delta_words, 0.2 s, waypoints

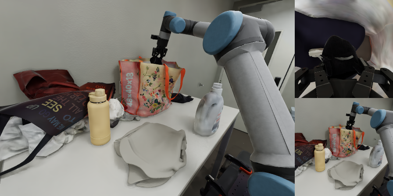R 76 0 927, -16 94 29, 72 -9 69, 57. Camera 400, 2 31 95, 100 -7 0

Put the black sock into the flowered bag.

R left 15 down 67 away 28 tipnear 2 tipright 1 close 39
